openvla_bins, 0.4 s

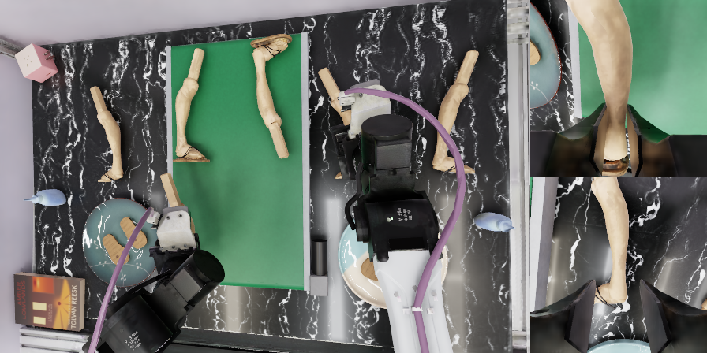R 176 -56 593, 2 -57 82, 95 -24 -20, 47. L -150 161 647, -7 -36 93, 99 -12 3, 20. Camera 705, -20 1 -98

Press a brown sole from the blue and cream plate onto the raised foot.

128 128 128 128 128 128 134 132 126 141 128 127 130 0
